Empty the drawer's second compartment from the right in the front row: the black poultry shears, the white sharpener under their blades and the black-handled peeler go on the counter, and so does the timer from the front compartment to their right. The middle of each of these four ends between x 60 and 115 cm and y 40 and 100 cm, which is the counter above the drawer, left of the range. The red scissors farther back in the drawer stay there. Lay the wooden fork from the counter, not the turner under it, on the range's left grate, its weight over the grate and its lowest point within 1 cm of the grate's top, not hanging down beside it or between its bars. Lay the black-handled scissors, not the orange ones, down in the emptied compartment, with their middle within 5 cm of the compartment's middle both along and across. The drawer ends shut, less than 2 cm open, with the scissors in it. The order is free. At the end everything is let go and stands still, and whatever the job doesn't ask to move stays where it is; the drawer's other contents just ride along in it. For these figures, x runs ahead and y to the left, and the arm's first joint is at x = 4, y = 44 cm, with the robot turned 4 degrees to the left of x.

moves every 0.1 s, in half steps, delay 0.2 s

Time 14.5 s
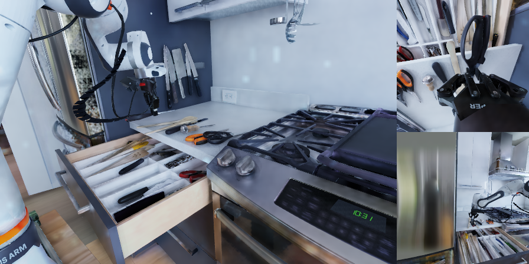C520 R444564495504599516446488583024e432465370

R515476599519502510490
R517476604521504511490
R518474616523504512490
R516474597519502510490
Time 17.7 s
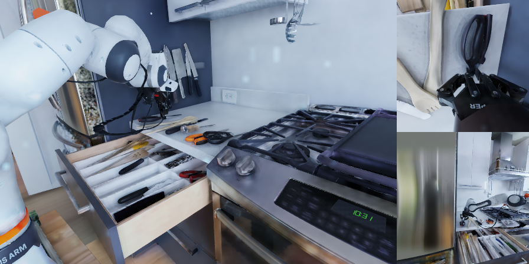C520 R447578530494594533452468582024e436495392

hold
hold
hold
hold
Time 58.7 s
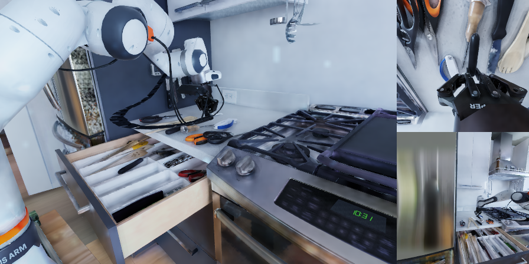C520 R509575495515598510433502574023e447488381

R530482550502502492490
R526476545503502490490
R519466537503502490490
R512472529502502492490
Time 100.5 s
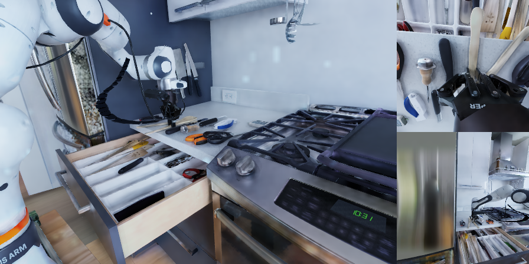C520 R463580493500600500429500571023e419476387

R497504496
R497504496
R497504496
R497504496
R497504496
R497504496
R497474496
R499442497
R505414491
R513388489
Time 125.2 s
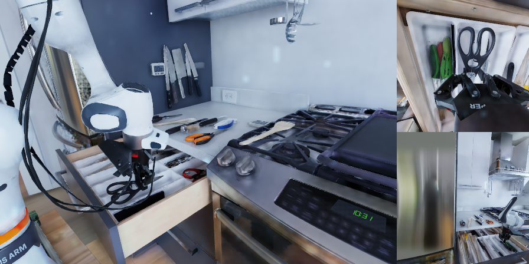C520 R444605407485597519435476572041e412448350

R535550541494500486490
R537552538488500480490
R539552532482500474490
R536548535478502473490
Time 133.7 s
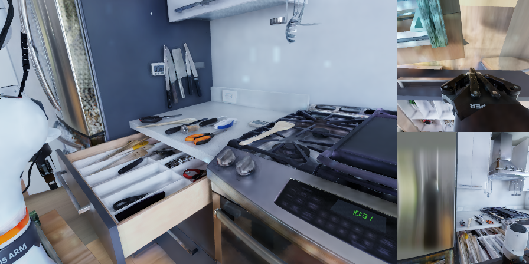C520 R368604409509599505433502574000e395447347

R527516551
R547514566505502498500
R563514581506502497500
R577514593507502495500
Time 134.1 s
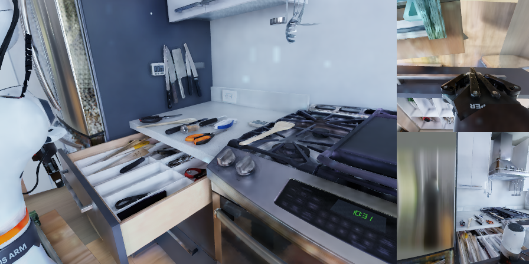C520 R371604413510599507433501574000e395447349

R585514600508500493500
R582514598507500495500
R581514595507500495500
R581514595508498493500
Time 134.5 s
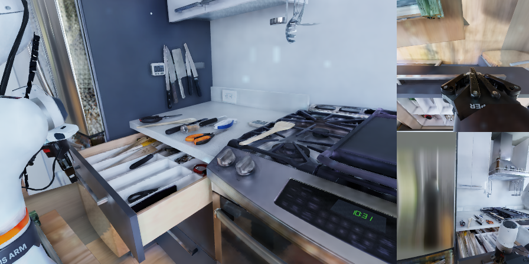C520 R382604422513599510434501575000e397448353

R573514589508496493500
R575514590508496493500e512526558
R577514593507498495500e513528561
R575514590507498495500
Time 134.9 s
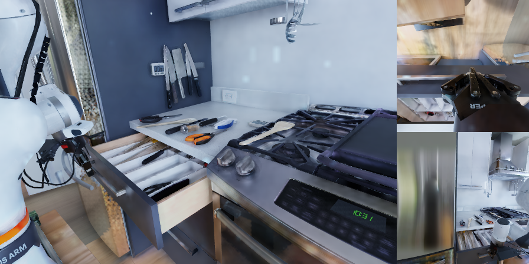C520 R393604432517598514434501575000e398450358

R577514593507498495500
R579514594506496492500
R575514590506496492500
R577514593508496493500
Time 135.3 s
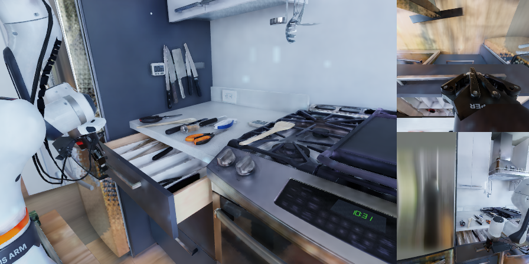C520 R402604440520597516435501576000e400452361

R581514595508494493500
R577514593508494493500
R583514596508494493500
R583514599509494491500
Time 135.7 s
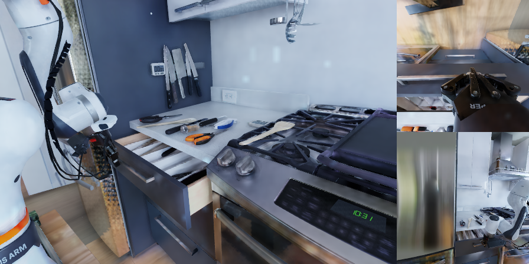C520 R413604449524595519435501576001e402455367

R581514595508494493500
R584514597509494491500
R583514596509494491500
R577514593509494491500
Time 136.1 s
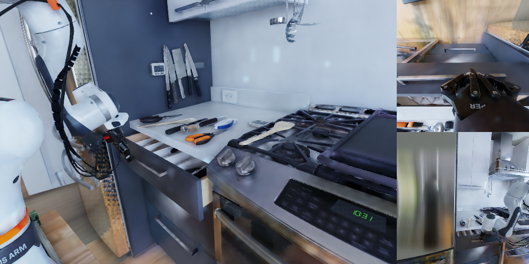C520 R422604457526594521436501577000e403458371

R561514578506492492500
R553514571506492494500
R546514563505492496500
R540514557504492497500
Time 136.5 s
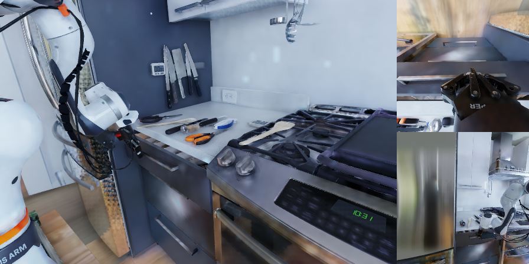C520 R430604465530593523436501577000e405461375

R532514551504492497500
R527514546503494499500
R524514544503494499500
R522514544503494499500
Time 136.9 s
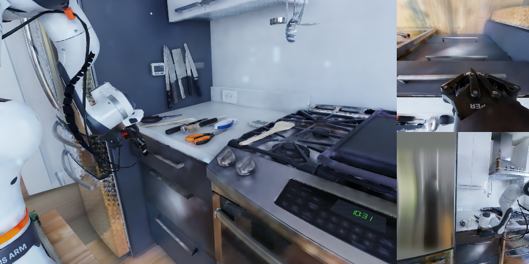C520 R435604469531592524435502576000e406463377

R522514544
R522514544
R522514544
R520514540
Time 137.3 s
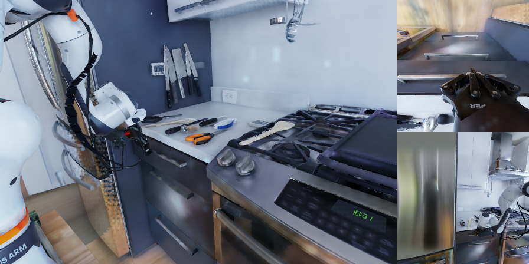C520 R437604471531592525435502576001e407464378

R514514537
R510514532
R507514529
R506514528
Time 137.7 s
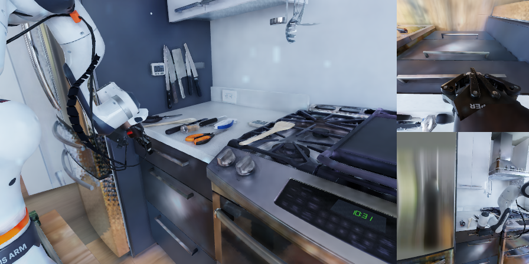C520 R439604472531592525434502575000e407465379

R506514528
R504512527
R504510522
R501506514
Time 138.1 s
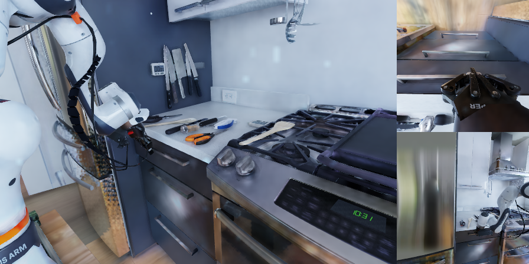C520 R439605474531592525434502575000e408466380

R501502507
hold
R497498496
R497496494
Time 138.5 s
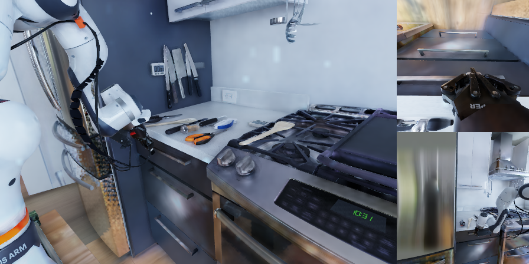C520 R440606476531592526433501574001e408467382

R497496494
R497496494
R497496494
R497496494
R497496494
R497496494
R479490475498502504500
R463482455494502506500
R447470438493502510500
R438462421490500510500
R442444413485500510531
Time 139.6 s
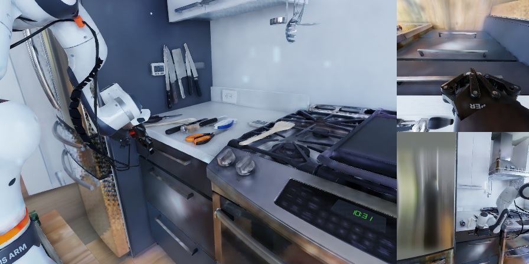C520 R437605475529592526433499574001e408465379

R451430408483500511531
R459416410482502513540
R465406413482500513540
R467404412482500513540
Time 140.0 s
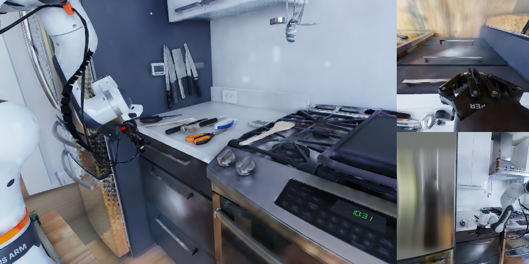C520 R428595467521595521433498575027e408457368

R466404414483500511540
R475434428485500508540
R484464444489500503539
R491492457492500502529
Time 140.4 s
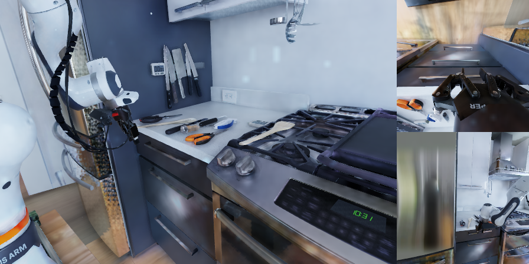C520 R424582460516597517433498575059e407451358

R495508466493500501520
R496512473493500501511
R496510478493500501500
R498506483
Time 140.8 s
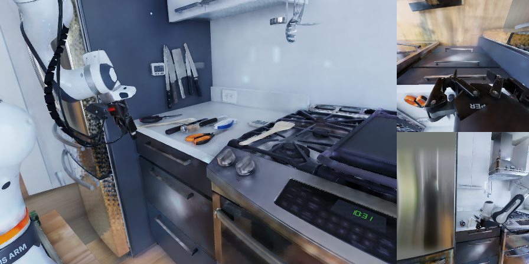C520 R424580457516597516433499574088e406448353

R498502490
R500498496
R499496497
hold
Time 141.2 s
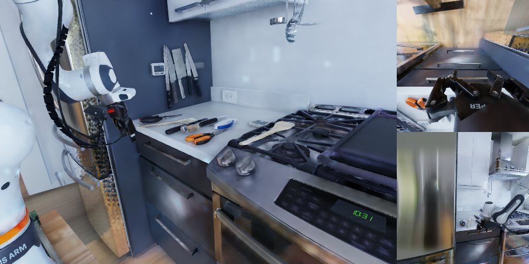C520 R423581455515598513433501574088e406448353

hold
hold
hold
hold
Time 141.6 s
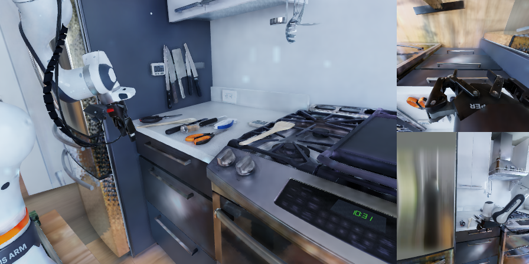C520 R423581455516598513433501574088e406448352

hold
hold
hold
hold
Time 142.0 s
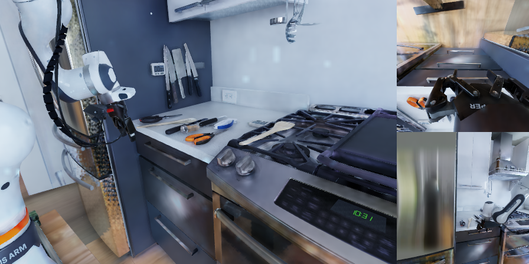C520 R423581455516598513433501574088e406448352

hold
hold
hold
hold
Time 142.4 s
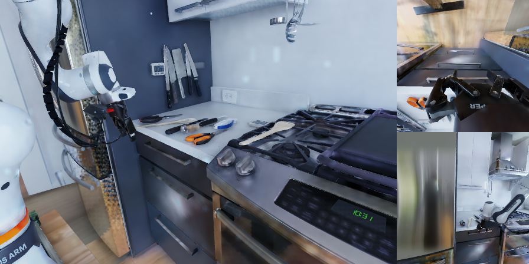C520 R423581455516598513433501574088e406448352

hold
hold
hold
hold
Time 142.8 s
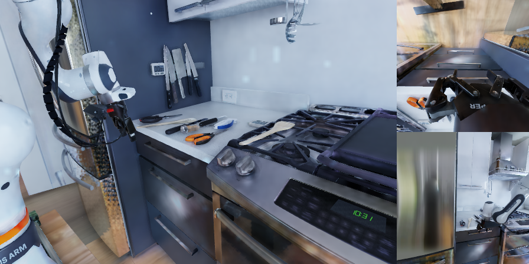C520 R423581455516598513433501574088e406448352

done
